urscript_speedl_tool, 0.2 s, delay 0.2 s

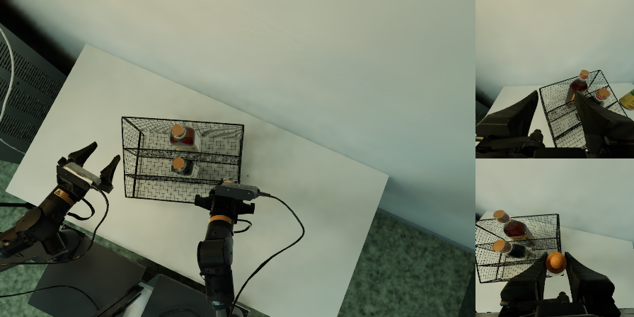R -25 919 64, 9 74 67, 99 2 -15, 30. L -334 892 143, 46 38 80, 87 -2 -49, 61. Camera 1250, 0 99 14, 100 0 0

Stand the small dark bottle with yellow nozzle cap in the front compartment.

speedl(in_tool([-0.005, -0.145, -0.008, 0.08, 0.00, -0.08]), a=5) # right
rq_move(255) # right
speedl(in_tool([-0.004, -0.082, 0.011, 0.08, 0.05, -0.02]), a=5) # left
rq_move(97) # left
